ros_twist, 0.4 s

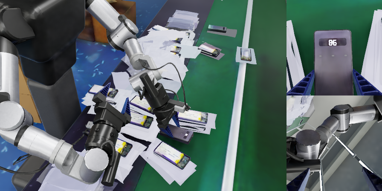R 328 -129 322, -19 98 10, -63 -20 75, 88. L 526 0 55, 56 -10 -82, -18 -98 -1, 65. Camera 643 -741 905, -25 71 -66, 94 34 0

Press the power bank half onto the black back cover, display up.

right_twist: {linear: {x: 0.000, y: 0.000, z: 0.000}, angular: {x: 0.00, y: 0.00, z: 0.00}}
right_gripper: {position: 0.088}
left_twist: {linear: {x: -0.004, y: -0.003, z: -0.048}, angular: {x: 0.00, y: 0.00, z: 0.00}}
left_gripper: {position: 0.050}
